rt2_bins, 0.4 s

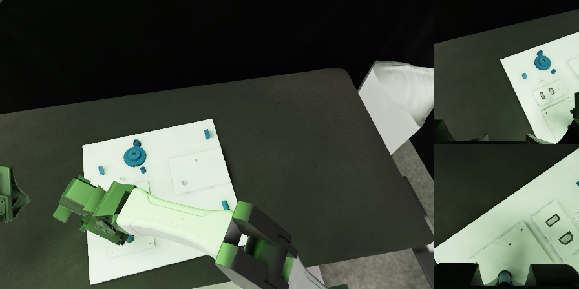R 267 169 53, 22 33 -92, 84 -54 1, 13. L 327 350 208, 64 -25 -72, -34 -94 2, 51. Camera 14 -4 827, 50 -9 -86, -19 -98 0

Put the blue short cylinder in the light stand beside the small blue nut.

0 128 129 125 128 127 128 255 128 128 128 128 128 128 81
